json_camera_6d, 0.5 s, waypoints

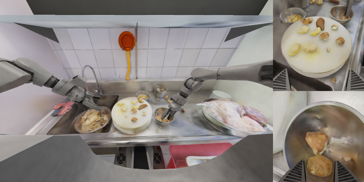R 246 230 645, -34 83 44, 90 15 40, 61. L -254 85 525, 57 50 65, 43 50 -75, 119. Base. Camera 617, -1 -84 -55
{"right": {"position": [0.246, 0.230, 0.645], "rotation": [-0.267, -0.537, 0.800, 0.902, 0.154, 0.404], "gripper": 0.061}, "left": {"position": [-0.254, 0.085, 0.525], "rotation": [0.703, -0.708, -0.065, 0.430, 0.497, -0.754], "gripper": 0.119}, "base": [0.000, 0.000, 0.000]}

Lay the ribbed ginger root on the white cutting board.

{"right": {"position": [0.239, 0.249, 0.653], "rotation": [-0.273, -0.532, 0.802, 0.900, 0.153, 0.408], "gripper": 0.025}, "left": {"position": [-0.254, 0.085, 0.526], "rotation": [0.703, -0.708, -0.064, 0.432, 0.497, -0.752], "gripper": 0.119}, "base": [0.000, 0.000, 0.000]}
